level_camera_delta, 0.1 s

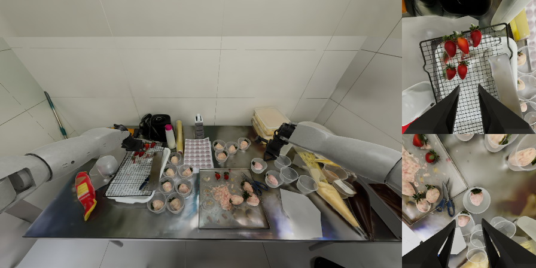R 381 611 520, -15 98 9, 52 0 85, 51. L -392 624 587, 7 94 33, 98 -1 -20, 36. Base. Camera 780, 0 64 77, 100 0 0

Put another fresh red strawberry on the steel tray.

R500500500500500500501 L491489511503500500501 B500500500
